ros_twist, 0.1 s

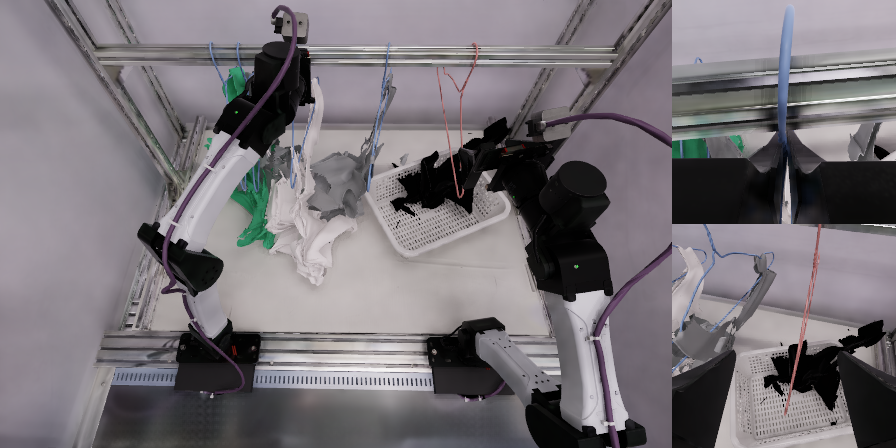R 266 -251 458, 97 24 -1, 24 -97 -1, 88. L 461 97 449, 97 -9 -22, -9 -100 -1, 4. Camera -178 4 957, 50 2 -87, 2 -100 -1

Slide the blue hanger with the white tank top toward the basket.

right_twist: {linear: {x: 0.000, y: 0.000, z: 0.000}, angular: {x: 0.00, y: 0.00, z: 0.00}}
right_gripper: {position: 0.088}
left_twist: {linear: {x: 0.003, y: -0.050, z: -0.032}, angular: {x: -0.04, y: -0.26, z: -0.02}}
left_gripper: {position: 0.000}
